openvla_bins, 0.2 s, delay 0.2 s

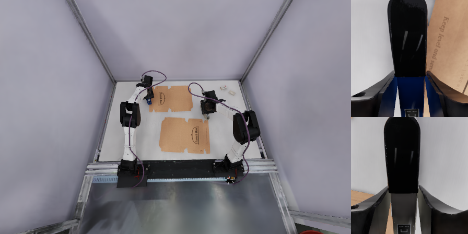R 228 -40 1056, -9 -2 100, 99 -14 8, 37. L -226 -161 1134, -20 -4 98, 96 -22 19, 37. Camera 951, 0 -49 -87

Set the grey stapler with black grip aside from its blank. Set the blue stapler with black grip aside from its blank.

129 115 130 134 127 129 0 125 127 128 129 128 129 0
